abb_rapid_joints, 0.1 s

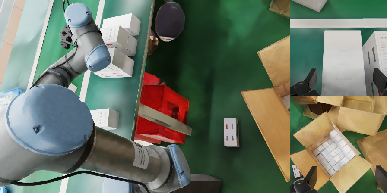R joints -72 -53 -113 -78 82 14, 368 -309 1148, 46 0 -89, 2 -100 1, 88. L joints -46 -97 -120 -36 117 -57, 391 606 891, -13 51 -85, 97 24 0, 88. Camera 205 -175 1584, 10 57 -81, 34 -79 -51
T_ROB_R: MoveAbsJ [-72.1,-53.2,-112.7,-77.7,82.0,13.8], vmax, fine, tool0;
T_ROB_R: g_MoveTo 87.6;
T_ROB_L: MoveAbsJ [-46.3,-97.1,-120.1,-35.7,117.2,-56.8], vmax, fine, tool0;
T_ROB_L: g_MoveTo 87.5;

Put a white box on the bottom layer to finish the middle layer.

T_ROB_L: MoveAbsJ [-43.8,-91.9,-116.7,-46.1,113.4,-56.2], vmax, fine, tool0;
T_ROB_L: g_MoveTo 87.6;
